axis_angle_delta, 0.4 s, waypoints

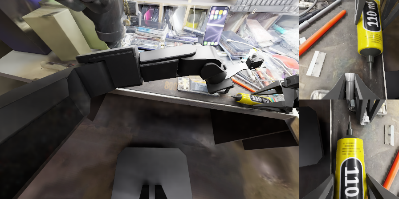R 401 -348 22, 28 52 -80, 96 -19 21, 42. L 445 -254 19, -7 -71 -70, -100 9 1, 13. Base. Camera 219 25 324, 51 0 -86, 2 -100 0

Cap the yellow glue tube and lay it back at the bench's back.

right position: 0.0 0.0 0.0; gripper: 0.0
left position: -0.9 1.8 0.2; rotation: 0.77 -0.07 -0.64 2.7; gripper: 0.0
base: 0.0 0.0 0.0
